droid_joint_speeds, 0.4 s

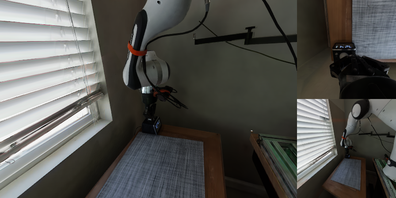R joints -18 46 -16 -109 23 152 -45, 502 -343 78, 0 0 -100, 5 100 0, 0. Camera 304 240 452, 31 -88 -37, -95 -31 -6

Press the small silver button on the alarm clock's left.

[0.15, -0.47, -0.18, -0.29, -0.12, -0.19, 0.06, 0.54]
